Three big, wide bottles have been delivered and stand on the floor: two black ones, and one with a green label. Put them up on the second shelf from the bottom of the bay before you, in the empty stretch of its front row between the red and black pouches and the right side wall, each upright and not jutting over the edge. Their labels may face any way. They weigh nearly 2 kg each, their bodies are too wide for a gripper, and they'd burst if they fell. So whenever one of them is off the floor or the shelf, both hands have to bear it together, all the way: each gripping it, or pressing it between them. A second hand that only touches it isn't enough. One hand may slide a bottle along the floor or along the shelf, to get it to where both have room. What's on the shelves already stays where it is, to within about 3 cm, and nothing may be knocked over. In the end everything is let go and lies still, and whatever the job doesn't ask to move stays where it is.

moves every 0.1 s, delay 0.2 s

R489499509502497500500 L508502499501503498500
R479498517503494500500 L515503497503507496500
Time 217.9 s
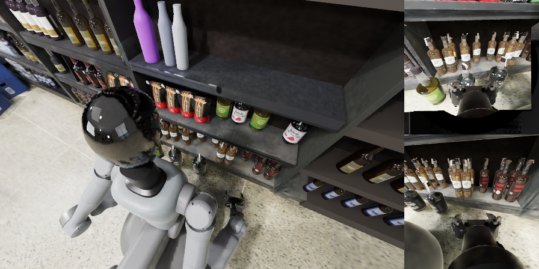C553 R554783334512560579599502483098e487709211 L433777396543557570584502446097e351704273

R464497528505490501491e519498496 L523507495504510494490e484503521
R456495535507487501491e526499496 L528509494505513493490e484507526
R450496538508485501487 L533511493506515493486
R449496540508485501491 L533512494506515493492
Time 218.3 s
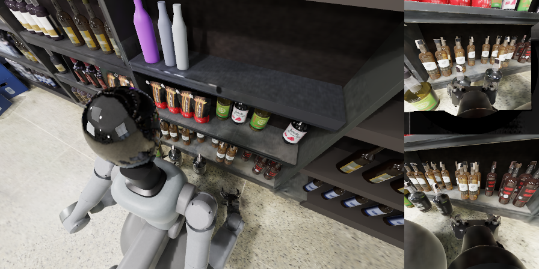C553 R545782342504555583600503493093e490710212 L440777395555549567578499437092e348706278

R448496542508485501488 L534512495506515492489
R448496542508485501492e524517517 L533512496506514492492
R449497543507485501489e525519521 L534513497506514492488
R450497543507485500492 L534513497506515492492
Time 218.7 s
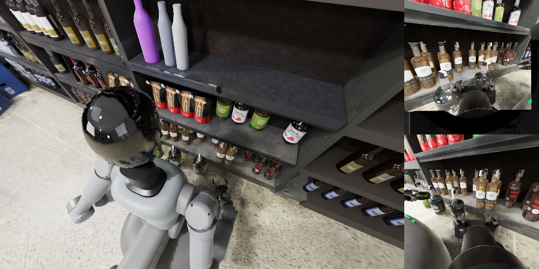C553 R525780358486545588599503514079e497715216 L455780393574536558562498422078e346712288

R453496542507485501489 L532512500505514493489
R455497540507486501493 L531512501505513494493
R465498532506489500492 L525509501504510495492
R472499524504492501495 L519509501503508496500
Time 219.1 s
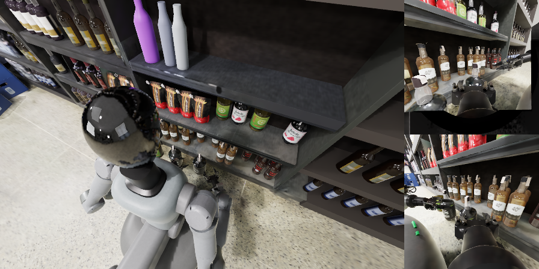C553 R505777378466534588593500536066e505724227 L471783392589520541542499409064e351722301

R485501512501496501500 L510506500501504498500
R494501504e506501503 L502503501
R498502499e505499499
hold
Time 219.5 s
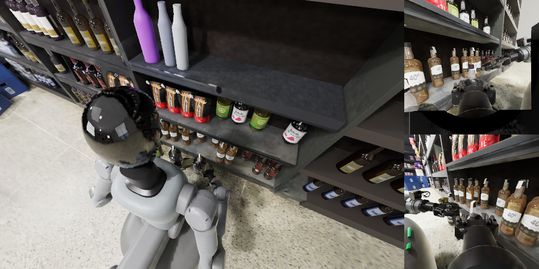C553 R498777384460531586591500542061e508728234 L476785393592516536536501407060e355726308

hold
hold
R496504509 L510504503
R493508518 L521506507
R489511525 L529506511
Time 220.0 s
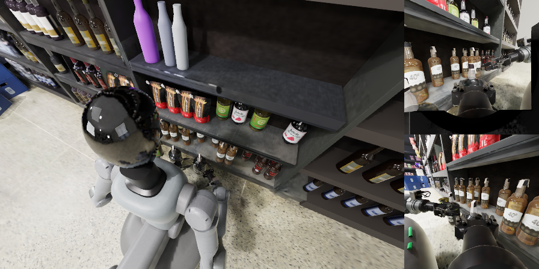C553 R498778384460531586591500542061e508729235 L476786392592516536536500407060e356726308

R487513527 L530507513
R487512527e506510524 L529507512
R487511525e509508522 L528506512
R488510519 L523506510
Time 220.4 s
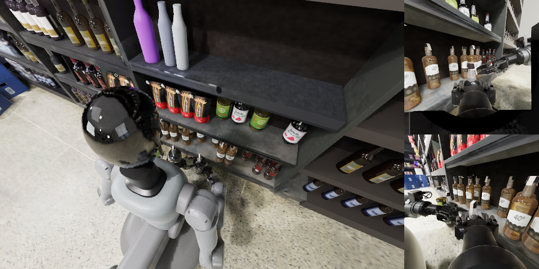C553 R494782396460531586591500542061e508733244 L488788397592516536536500407060e364731312

R489509516 L520504509e510506516
R493505510500500500460 L510503505500500500460e503502512
R497502504500500500460e504500503 L503501501500500500460
R500501500500500500460e505499500 L499502500500500500460
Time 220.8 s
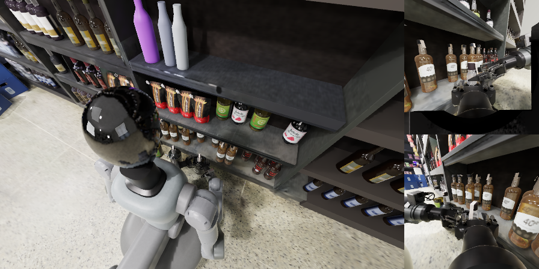C553 R490785401460531586591500542056e510735250 L496789400592516536536500407055e369734316

R500500500500500500464 L500501499500500500462
R500500500500500500464 L500501500500500500463
R500500500500500500464 L500501500500500500463
hold
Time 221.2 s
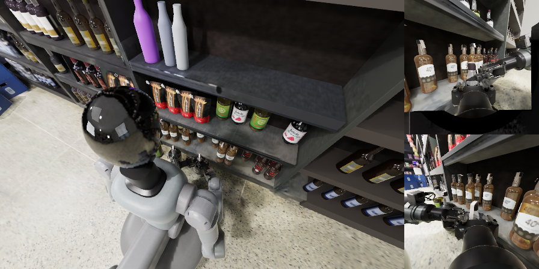C553 R490785402460531586591500542038e510736250 L496789400592516536536500407038e369734317

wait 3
R500491500 L500492500
R500482500 L500483500
R503467499 L503469498501501500490
R507453501503502500490e511494488 L507454500502502498490
R519439499505505500490e510491481 L519440498503504497490e489496507
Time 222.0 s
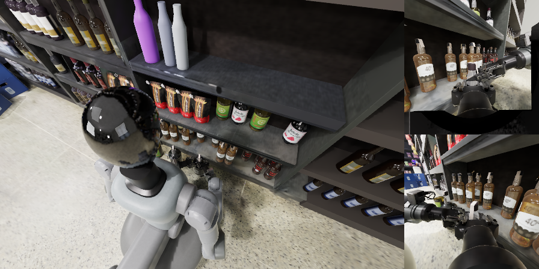C553 R490784400460535584590502543038e511734248 L496789398592520534535499406038e367733317

R527435494505507500490 L527437493502506497490e493498511
R533434490504509499490 L533435488502508497490
R535431490505510499490 L534432489503509496490
R535429490505509499490 L534431489503509496490
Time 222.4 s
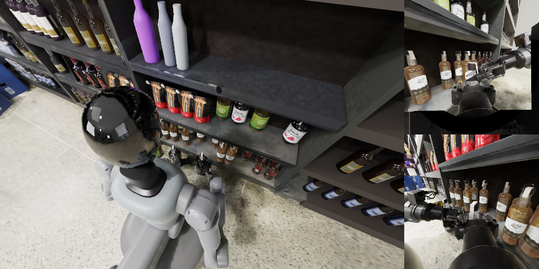C553 R497769396466535587593502536038e513731241 L502774394594520528529498404038e364732318

R535430489505509499490 L534432488502508496490
R534431489505509499490 L533432487503508496490
R534431488504509499490 L533433487503508496490
R534431487504508498490 L533433487502508496490
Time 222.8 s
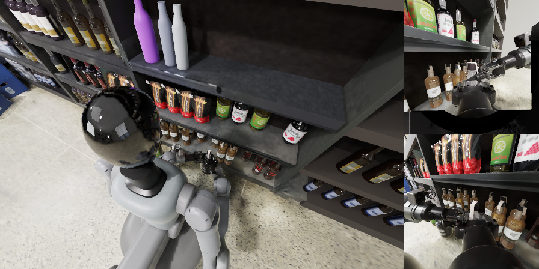C553 R510749390477535591597502523038e512727233 L515753387597519515516498401038e367734325

R534431487505508498490 L533433486502507497490
R533431487505506498490 L532433487502505497490
R533432486504505498490e520493497 L532434487502504496490
R533432486504503497490e552474486 L532434487503502496490e532501531
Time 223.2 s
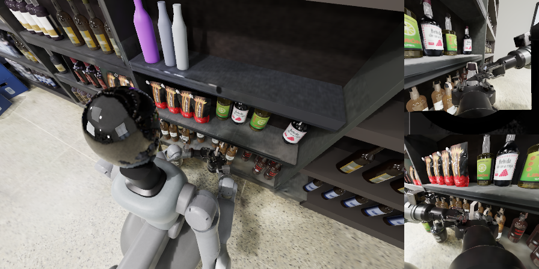C553 R524726384489535593599503511038e515723228 L529731379598519504504498400038e378736335

R532433486504501496490 L532435487503501497490e534499534
R531436485503499495490 L531437487503500498490
R531437485503498495490 L531438487502499497490
R531437486503496495490 L531438488502496497490e522467585
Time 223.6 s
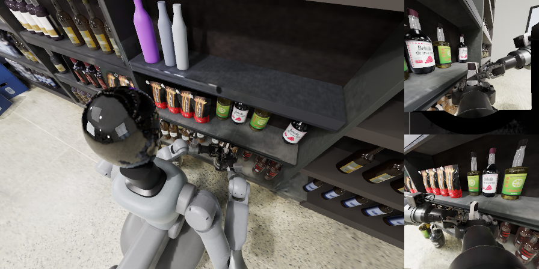C553 R536707378491533594600505508038e529714224 L541712374598519501501498400038e389736346

R531439486503495496490e537447487 L531440489503495498490e523451600
R531440486502494496490e531449489 L531441489504494499490e538445587
R532439487503493496490 L532439490504493498490
R531438487503493497490 L531439491503492497490
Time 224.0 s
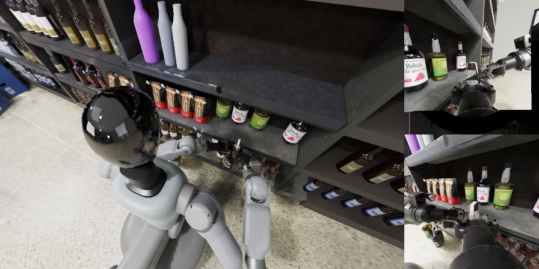C553 R548687372487533593599503513038e546694218 L554692367598519505505497400038e403725370

R531440487502493498490e522455499 L530440491502492497490e559453529
R525443491502494498490 L524443495502494497490e550453524
R521445495503496498490 L520445498502495497490
R514454498503497498490 L513453501502496497490
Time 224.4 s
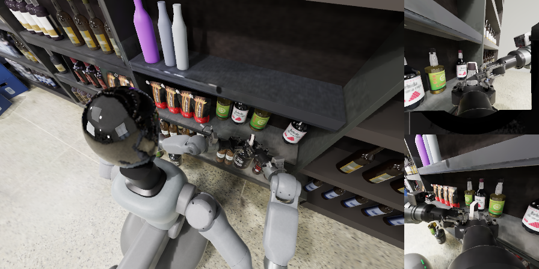C553 R560668366478533592597502522037e554678217 L566673362597519514515499401038e424708387

R509459500503498498490 L508459503501497497490e520468512
R503473501e505482501 L502473504e508477511
R501483500 L500482503501499497490
R500490500 L499490503
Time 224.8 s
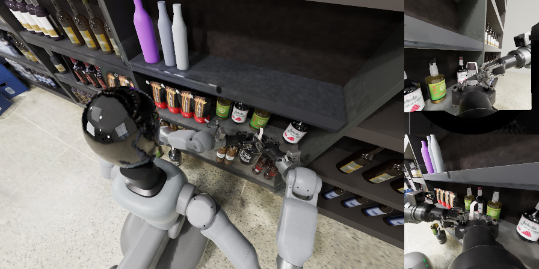C553 R565654366475533591597501526037e559667218 L571660362597518518518500402038e435696391

R500490500 L498489503
R500490500 L498489503
R500490500 L498489503
R500492500 L499491502
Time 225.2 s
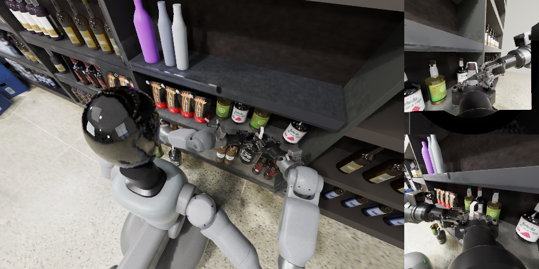C553 R565653366475533591597501526037e560665218 L571659362597518518518500402038e436694391

R500495499 L499494502
R501497499 L499496502
R501498500 L499497502
R501498500 L500498502
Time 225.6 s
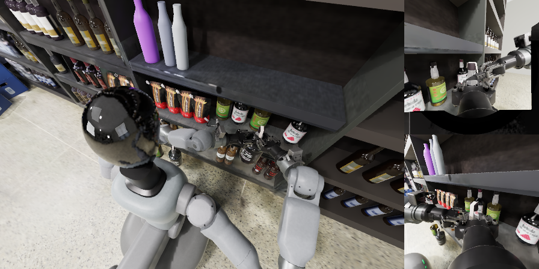C553 R565652366475532591596500526037e560665218 L571657362597516518519500402038e436694392

L500498502
R504499507 L503498509
R508500515 L507499517
R512503525 L512502527e490477518
R515505531e519482520 L514504532e488471521
R517506535e521481525 L516505537
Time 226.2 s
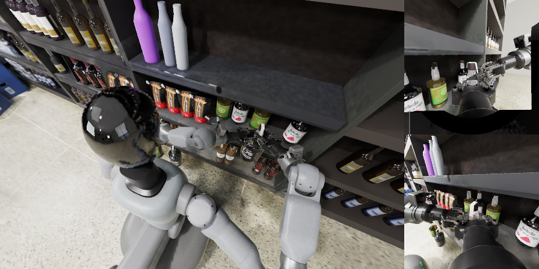C553 R567651369475531592596499526037e562663221 L573656366597515518518500402038e434692393

R518505536 L517504537
R518504537 L517503539e493475513
R518506538 L517504539e493471513
R516506535 L515505536
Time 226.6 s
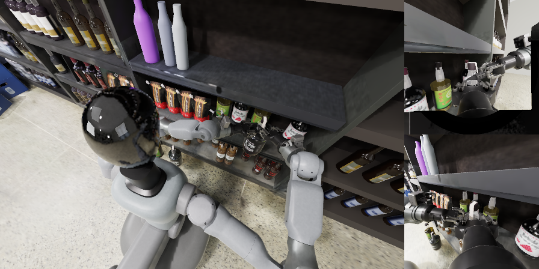C553 R573652383475531592596500527037e570657230 L579657379597515518518500402038e431684399

R515506531 L514506533
R512506525 L512505526e498479507
R510505520 L509504521e497475507
R507508514 L506507516
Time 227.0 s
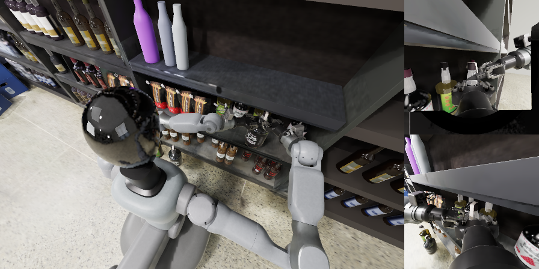C553 R579653395475531592596500527037e576654241 L585658392597515518519500402038e429676403

R506511511 L505510512
R504514506 L503513507
R503515504 L502514505e497493502
R502511501 L501510503e497492503
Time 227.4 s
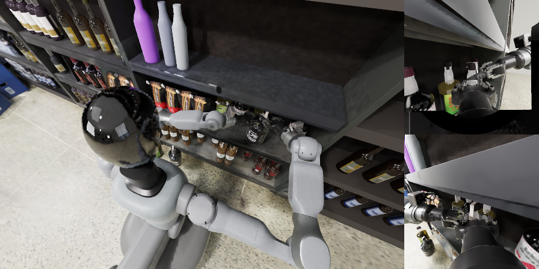C553 R581655401475531592596500527037e578653246 L587661397597516519519501402038e428671404

R501505501 L500504502
R501504500 L500503501
R501504500 L500503501
R501504500 L500503501
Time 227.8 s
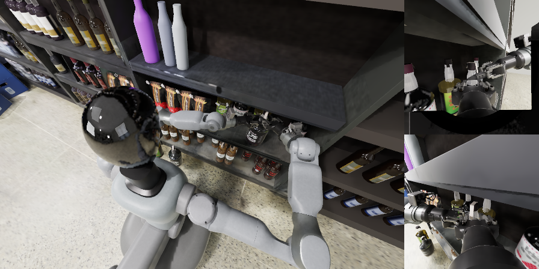C553 R581658401475531592596500527037e579653246 L587663397597515519519501402038e428669405

R501504500 L500503501
R501504500 L500503501
R501504500 L500502501
R500503500499500500523 L500502501500500501521
R500503500499500500523 L500502500500500501521
R500503500499500500520 L500502500500500501518
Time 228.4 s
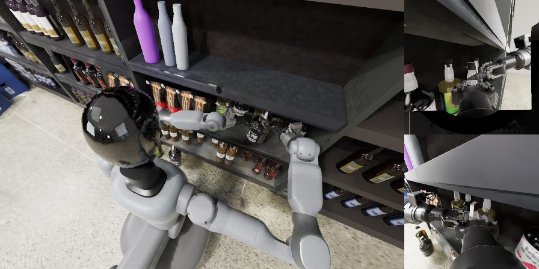C553 R582658401475530592596500526038e579653246 L587663398597515519519500402038e428669405

R499504499499500501506 L500505498500500501506
R499504499 L500505498
R499503500 L500504497
R498503500 L500503497
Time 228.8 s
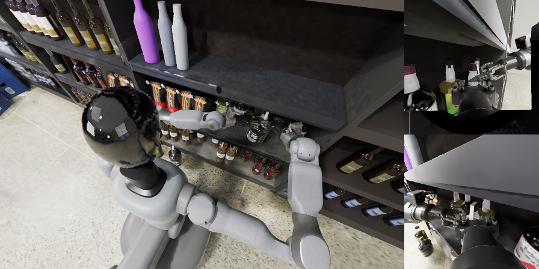C553 R582657401475530592597499526058e578653246 L587662399597515520520501402057e427669405

R503497487 L486499496
R507492474 L472496495
R507494455 L459500483
R501499443 L454506469
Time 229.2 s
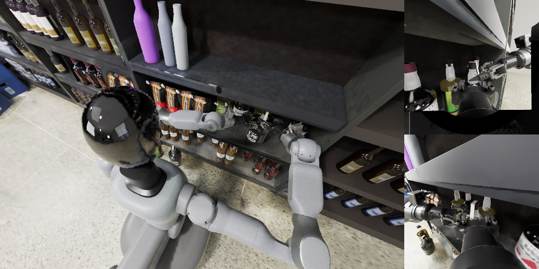C553 R582658398475532591596501527058e577654243 L584663398597516520520501402057e425670405

R489514440 L454519453
R479523444501500499500 L457526450
R465533459500497500500 L454534457499500500500
R458537471499497501500 L448535469499498499500
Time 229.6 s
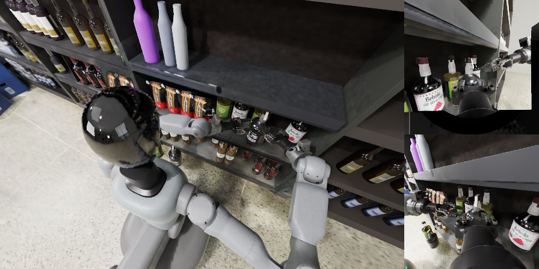C553 R579661375475531592596499527058e566658226 L564670385596516521521501402057e409676407

R449539489499495500500 L444537485500496500500
R446540501500494500500 L443537494500496500500e446527487
R442540510500493501500 L443536502500495500500e440525483
R442540513499493501500 L442538505499494500500
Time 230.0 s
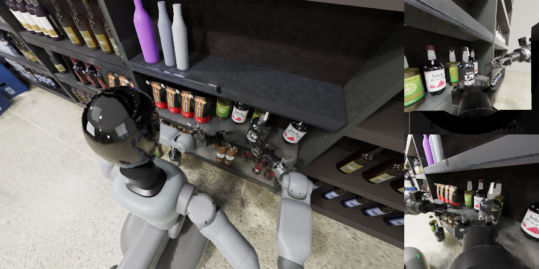C553 R564674369471531591595499531058e558659216 L545682379595516526526501403057e395684404

R440539515499492501500 L442536507499494500500
R440539515499492501500 L443537507499495500500
R440539514499492500500 L443537506499495500500e436499469
R439539514499492500500 L443539507499494501500e438496465
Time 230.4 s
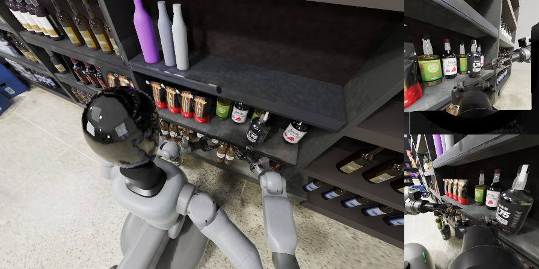C553 R540691375462531587592499540058e562656220 L519699384592515535535501406057e367689395

R438538514499492501500 L443539507499494501500
R437539514499492501500 L443539509499494500500
R438539514500492501500 L443539509499494500500
R438539513499491501500 L443541510499494501500
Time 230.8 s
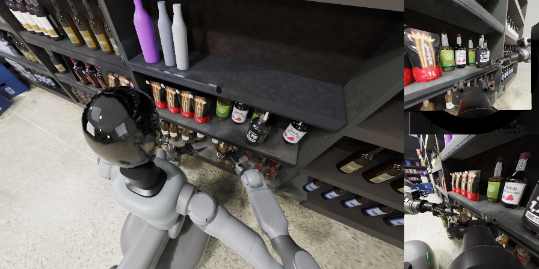C553 R519706382456531584588499547058e573655236 L496713387589514543543500410057e345685382

R438540513499491501500 L442542511499494502500
R440539515499492501500 L442542512500493502500
R439540514499492501500e514507590 L442541512500493501500e479482478
R440538514500491500500e505509593 L442542512500494501500e483485481
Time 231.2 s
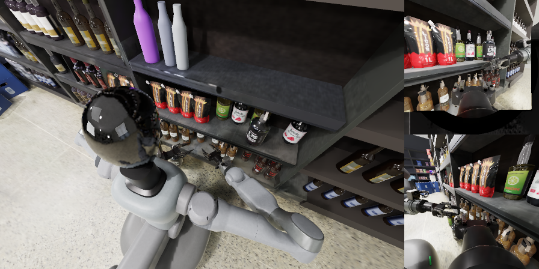C553 R499719387448531580584499554058e582656258 L476726391586515549550500413057e332676373

R441544512499491499500 L443544513500494502500
R443545513499492500500 L444545514500494502500
R446546515499493500500 L447549514500495501500
R450547518500495500500e471524579 L449553515501496502500
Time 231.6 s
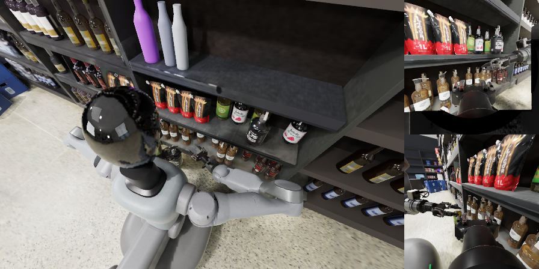C553 R475738393440531574578500563058e581663295 L451744396580515557558499419057e326672367

R455551519501496500500e464525575 L455557515501496502500
R457558514500495499500 L459558517501497501500
R465561514500497499500 L458563521501496500500e484556397
R470557516e458534541 L444576528501495502500e495564387
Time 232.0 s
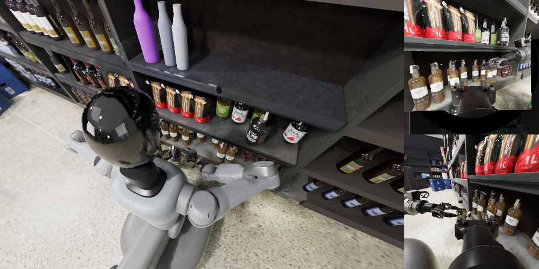C553 R459754400436531571574500567058e572673319 L439760399579516559560499420057e326677360

R479546516e461521538 L436577530501493504500e504558397
R483537511 L436571527500493505500e513549416
R492521505 L455544516499494505500e510524457
R496507502 L484512509500497502500
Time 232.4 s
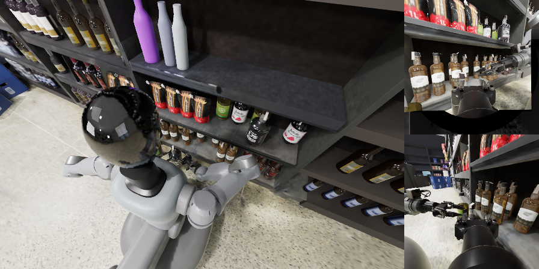C553 R449775405435531570574500568058e558685333 L431780404579513559560498420057e325695335

R500500501 L498499503
hold
hold
R493503508 L507502507
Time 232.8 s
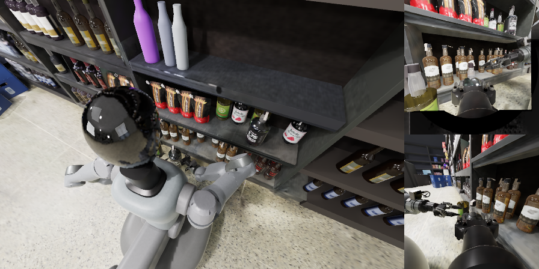C553 R447778405435531570573499568058e553687336 L424787407577516562563500423057e327701325

R486507515 L515504513
R478508520 L523503519e516523491
R476509521 L525504519e519525489
R476509520 L522503521
R477509519 L520503521
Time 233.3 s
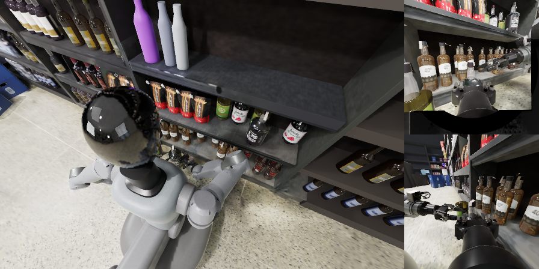C553 R442781412436531570574500567058e547688342 L430789412577516562563499422057e331706324

R481507515 L518503516
R484505513 L516503512e516517494
R491503507500499500460 L509502506501501500460e511512492
R495501502500499500460 L502500504501499500460
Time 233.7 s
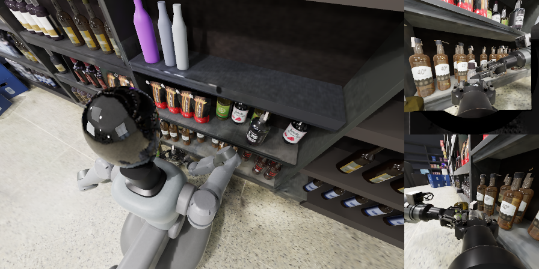C553 R435784419436531570574500567058e536689348 L438790419577516562563500423057e337713325

R499500499500499500460 L500500501500500501460
R499500499500499500465 L500502500499500501463
R499500499500499500465 L500502500499500500463
R499500499500499500465 L500502500500500500464
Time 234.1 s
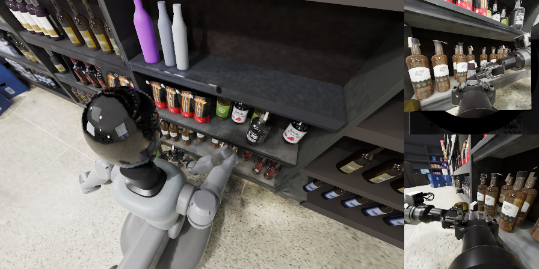C553 R434785420436531570573500568037e534689350 L439789420576515563563500423037e339715323

L500502500
L500502500
hold
hold
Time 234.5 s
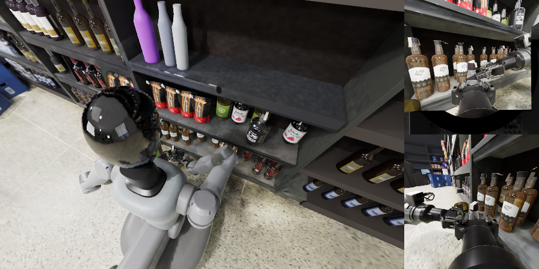C553 R433785420435531569573500568036e535688350 L439789420576515563563500423037e338714322

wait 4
R499491500 L500493500
R499482500 L500484500
R504467499e523487493 L505469499
R509455501501502502490e531482490 L510457501501501499490e488486492
R523447499502505503490 L524449498502503498490e491490492
R533446495502506503490 L534447494503504498490
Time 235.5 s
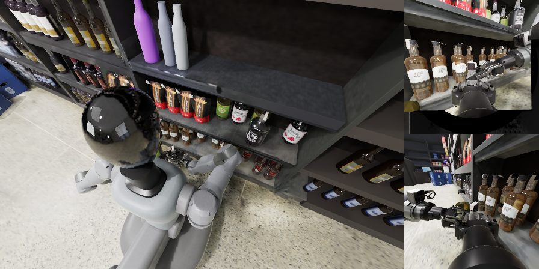C553 R435780418435534568572499569037e539684349 L441785417577519561562499422037e336712322

R540446491502507502490 L541447491502504498490
R542446489502507502490 L543447488502505498490
R542446488502506502490e542465468 L543447488502505498490
R543446488501506502490e541466462 L543448488502505498490
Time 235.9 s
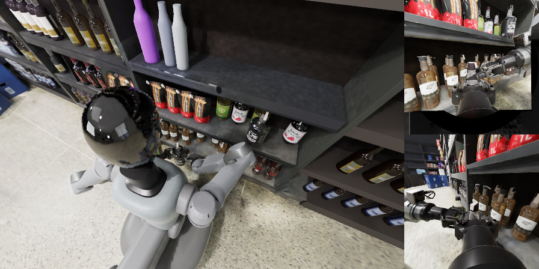C553 R450761413441533573578499563036e555670341 L456766412581518556557499418037e333709321

R543445489502507502490 L543446489502505498490
R543444490502507502490 L543445490503505498490
R542445488502507502490 L542446488502505498490
R542445488502507502490e531468442 L542446488502504498490
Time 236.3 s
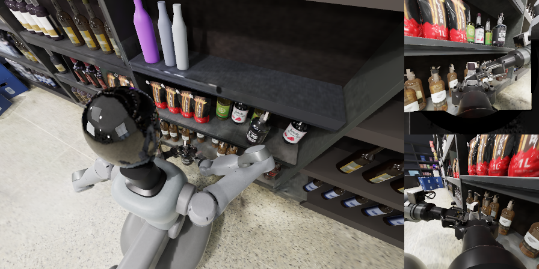C553 R465746408446534577582499558036e568657329 L471751406585518549550499414037e334710323

R541445487502506502490e528471434 L541445488502504498490e520520508
R541443488503506502490 L541444488502504498490e524523510
R540442488503506502490 L540442489503504497490
R540443487503506502490 L539443488503504497490
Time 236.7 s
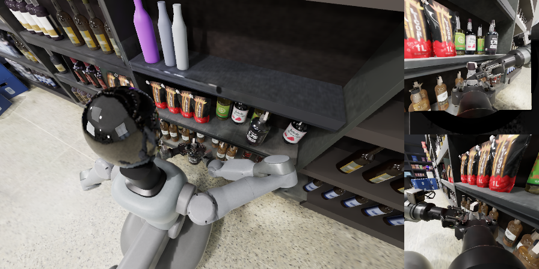C553 R482729402452534581586500552036e579645307 L488734399588519543544499410037e340716327

R539442486503506502490 L538442487502504498490
R538442486503506502490 L538442487502504498490
R538440487504506502490 L537440488503503497490
R537440487504506502490 L536440488503503497490
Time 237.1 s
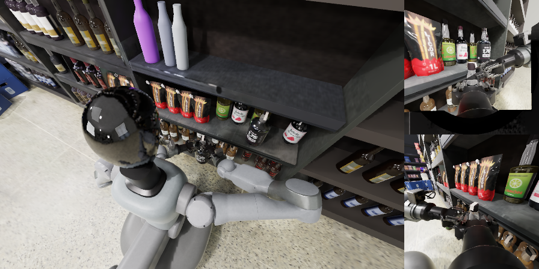C553 R498711395457535583589500546036e582639275 L504716393591519537537499407037e353725335

R536439487504506503490 L536440488502503497490e542499567
R536438487505506503490 L535438489503503497490e532472601
R535437486505505502490 L534437488505503497490
R535436485505505502490 L534437488505503497490
